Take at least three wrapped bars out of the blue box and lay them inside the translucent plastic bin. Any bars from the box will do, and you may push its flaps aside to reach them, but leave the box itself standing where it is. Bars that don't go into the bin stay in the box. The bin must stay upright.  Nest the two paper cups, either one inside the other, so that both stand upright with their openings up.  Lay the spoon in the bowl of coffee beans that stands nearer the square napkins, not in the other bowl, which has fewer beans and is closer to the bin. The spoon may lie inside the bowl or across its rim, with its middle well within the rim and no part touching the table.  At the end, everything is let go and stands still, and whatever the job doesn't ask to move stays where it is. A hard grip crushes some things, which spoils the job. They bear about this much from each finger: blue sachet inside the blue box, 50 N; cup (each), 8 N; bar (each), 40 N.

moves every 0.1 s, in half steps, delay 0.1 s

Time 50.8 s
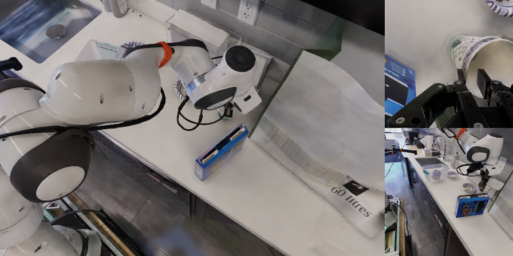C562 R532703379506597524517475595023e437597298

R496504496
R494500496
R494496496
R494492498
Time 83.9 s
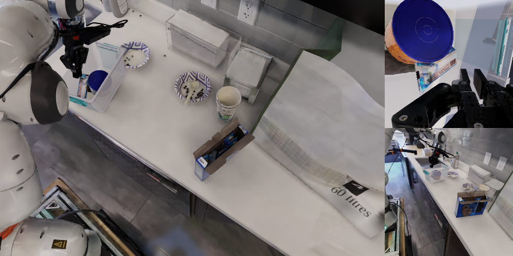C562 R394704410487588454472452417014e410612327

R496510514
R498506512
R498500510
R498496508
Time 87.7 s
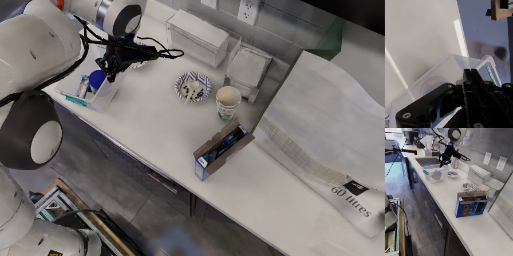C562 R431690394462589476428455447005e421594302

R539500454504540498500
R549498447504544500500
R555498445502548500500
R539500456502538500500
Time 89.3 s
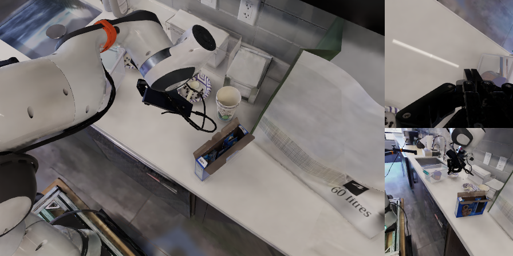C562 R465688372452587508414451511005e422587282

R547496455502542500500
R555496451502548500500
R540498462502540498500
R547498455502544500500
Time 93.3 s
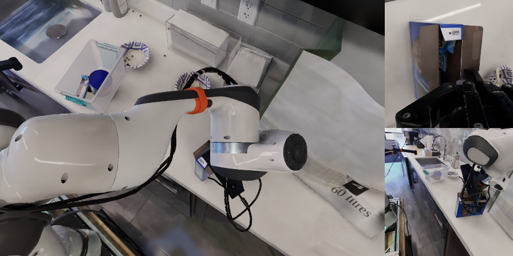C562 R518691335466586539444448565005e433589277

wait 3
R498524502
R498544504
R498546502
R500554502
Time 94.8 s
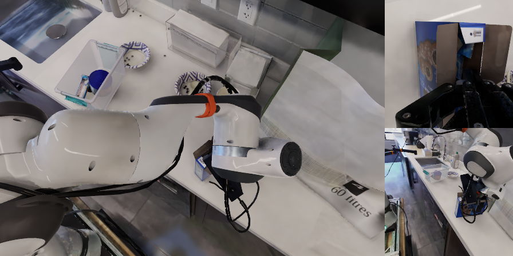C562 R518702335465585539445448565005e438591282

R484514512
R488516506
R490516502
R492518500
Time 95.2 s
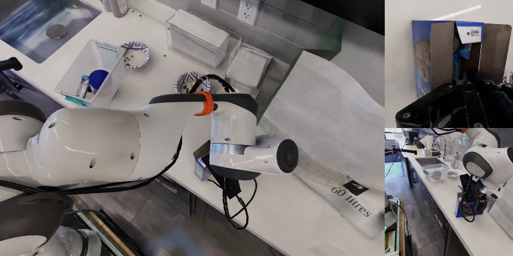C562 R517703337465585539444448565005e437591282

R494516500496502494500
R494514500494502492500
R494512498490502488500
R492510496488502488500
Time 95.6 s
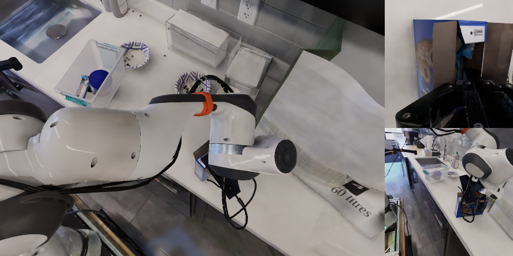C562 R518704337466586538444449565005e437591282

R490508494484502486500
R488504492484502486500
R486504490482502486500
R484506488484504486500
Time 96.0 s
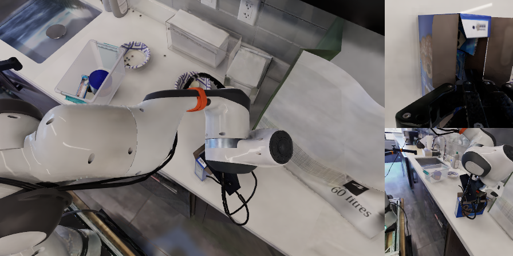C562 R519705338470589534441455567005e436591283

R484506488484504486500
R484506486484504486500
R482506486484504486500
R484506486484502486500
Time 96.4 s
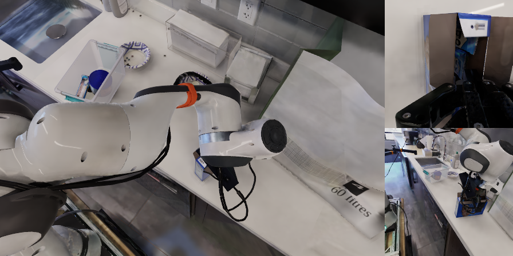C562 R519705338475593528439462570005e434590282

R484506488484502486500
R484506488484502486500
R484506488484504486500
R484506488484504486500
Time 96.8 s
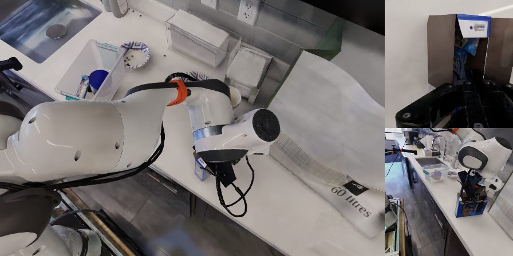C562 R519705337480595522437470572005e432589281

R486506488484504484500
R486506488484502484500
R484506488486502484500
R484506490486502486500
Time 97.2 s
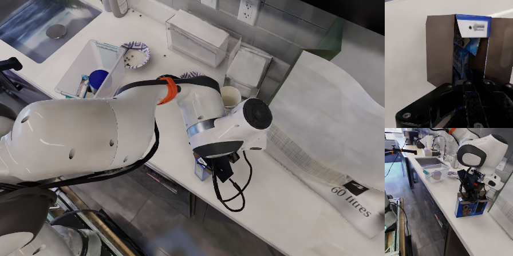C562 R519705337486598515436479574005e431589281

R484506490486504486500
R486506490486504486500
R484506490490502488494
R484506490494502490494
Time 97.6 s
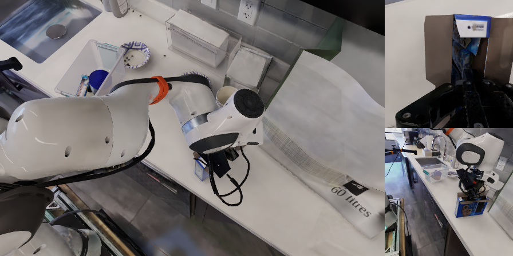C562 R519705337490599510435486575005e430588280

R484506488496502494495
R484508488496502494500
R484508488496502494500
R484508490
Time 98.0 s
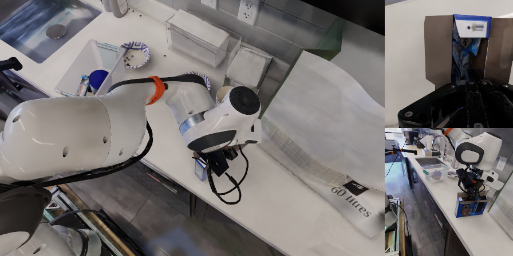C562 R519705337492599508435488575000e429588280

R484506492
R486508492
R490508494
R492508494
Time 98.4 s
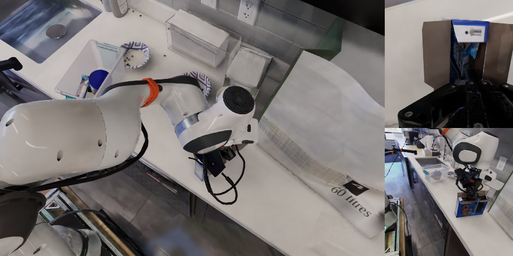C562 R518704336494599508435490576000e428587278

R494508494
R494508496
R494508496
R494508496
R494508496
R494508496
R494508496
R494508496
R494502494
R494496494
R494490494
R496486494
R496484492500500502514
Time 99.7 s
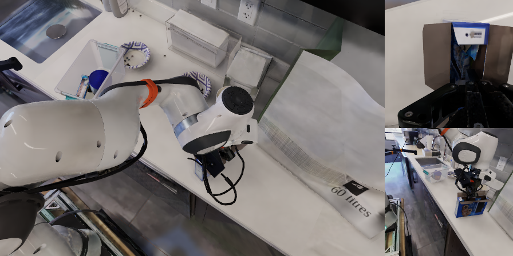C562 R518705336494600508435490576000e427587278

R496482488500500502514
R496482490500500502511
R498484490
R498484492
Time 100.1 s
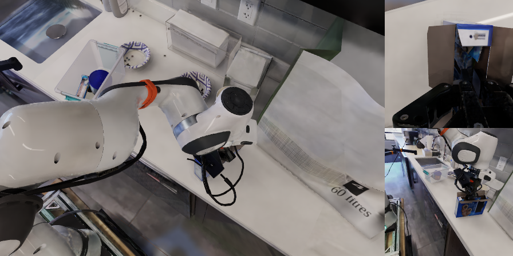C562 R517704335494600508435490576012e427587277

R500484492
R500484492
R500484494
R500484494
R502484498
R502486500
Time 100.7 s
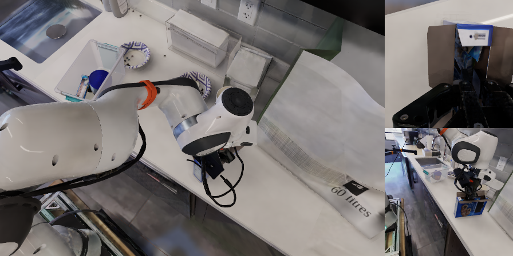C562 R517704334493600507435490576012e427587277

R502490502
R504496502
R504500502
R504502502
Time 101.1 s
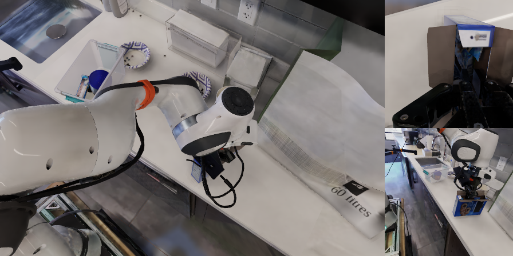C562 R517702334493599508435490576012e426587276

R504502502
R504502502
R504502502
R504502502
R504504502
R504504502
R504504502
R504504502
R502504502
R502504502
hold
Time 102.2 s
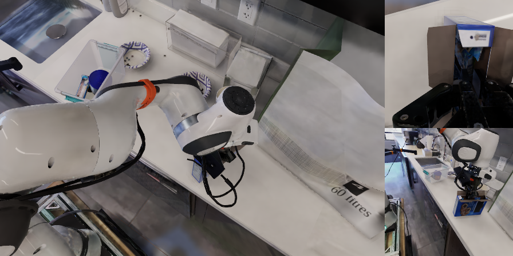C562 R517702334493599507435490576012e426587276

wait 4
R502502504
R504506506
R506512508
R508516508
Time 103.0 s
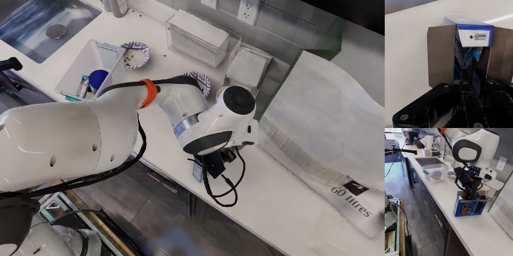C562 R517703334493600507435490576012e427587277

R506514508502500500493
R506510508502500500493
R504506510504500500494
R502506508
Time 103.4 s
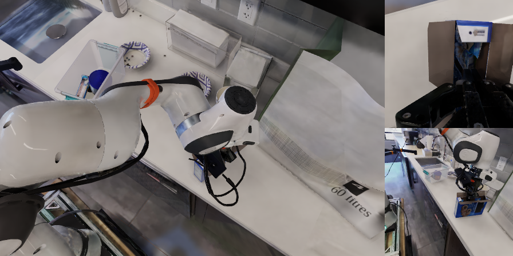C562 R518704335493600506435491576005e428587278

R500506508
R500500500500500500500
R500500500
hold
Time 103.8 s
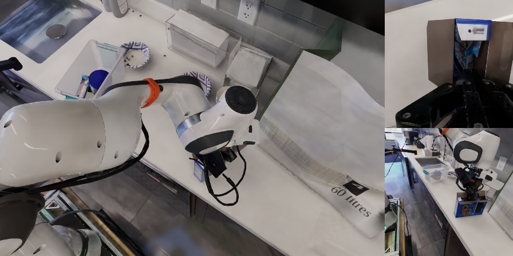C562 R518704335493600507436490576005e428587278

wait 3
R498496498508500506494
R496490496514500512514
R494488496522500518500
R494486492526500522500
R494490492528498522493
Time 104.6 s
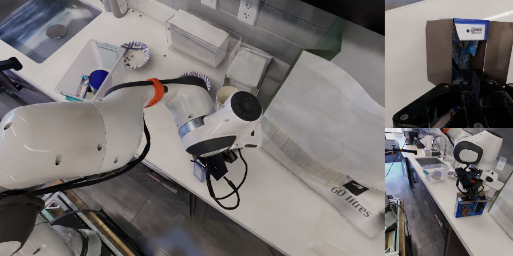C562 R518702335489598513437482575015e428587278

R492496494528498524486
R492502496526498524489
R494502498526498526500
R496500498528498526500
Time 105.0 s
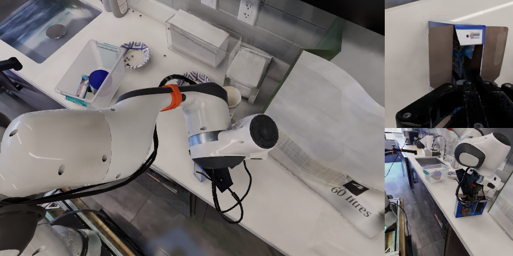C562 R516702334477593528440463571005e431588277

R498500500528498526500
R500506500520498518494
R502510502512500510514
R500512506506500506500
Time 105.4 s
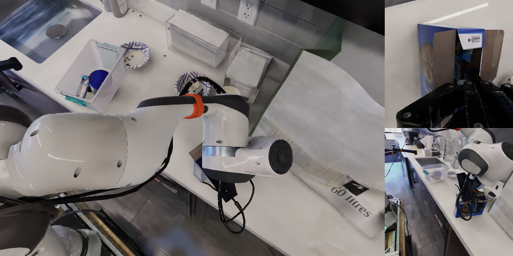C562 R516702333468587537444451567002e434589279

R492506512504498504500
R488504516504498504493
R488506516504500502491
R488510512502500502489
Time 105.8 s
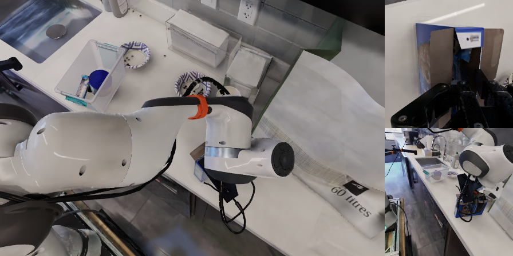C562 R516702334467586538444450566011e435590280

R490508510
R492504506
R494502506
R494502506
